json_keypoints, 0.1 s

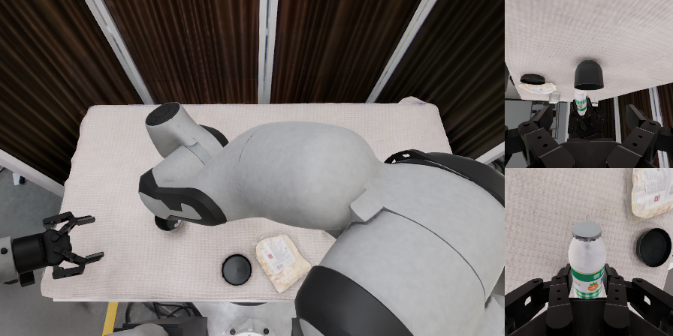R 358 95 93, -22 -19 -95, -94 -23 27, 35. L 262 364 136, 37 -80 -47, 91 42 0, 85. Camera 110 -4 879, 41 0 -91, 0 -100 1
{"right": {"points": [385.0, 117.9, 207.6, 383.7, 100.9, 85.7, 332.2, 88.3, 100.4]}, "left": {"points": [217.5, 460.7, 192.7, 309.4, 386.4, 136.2, 214.1, 342.5, 136.3]}}

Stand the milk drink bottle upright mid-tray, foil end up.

{"right": {"points": [351.7, 116.9, 213.9, 333.6, 74.2, 102.8, 314.3, 73.2, 108.1]}, "left": {"points": [217.5, 460.8, 192.6, 309.4, 386.5, 136.1, 214.0, 342.7, 136.2]}}
